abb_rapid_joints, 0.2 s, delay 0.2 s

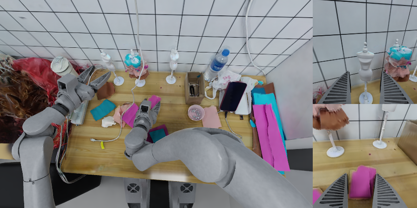R joints 12 17 -146 -83 157 53 -59, 434 36 19, 75 -16 -64, -21 -98 0, 70. L joints 72 22 -13 -112 -13 41 -30, 524 268 205, 87 -35 -34, -37 -93 0, 79. Base. Camera 141 -9 788, 34 2 -94, 0 -100 -3
T_ROB_R: MoveAbsJ [12.5,16.5,-146.4,-83.4,156.9,52.9,-58.6], vmax, fine, tool0;
T_ROB_R: g_MoveTo 69.8;
T_ROB_L: MoveAbsJ [72.3,22.2,-12.5,-112.1,-13.4,40.5,-30.4], vmax, fine, tool0;
T_ROB_L: g_MoveTo 78.6;
Set_base [0.0,0.0,0.0];

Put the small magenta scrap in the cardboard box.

T_ROB_R: MoveAbsJ [12.3,16.6,-146.3,-83.4,156.8,52.9,-58.7], vmax, fine, tool0;
T_ROB_R: g_MoveTo 56.3;
T_ROB_L: g_MoveTo 80.5;
Set_base [-0.2,0.0,0.0];
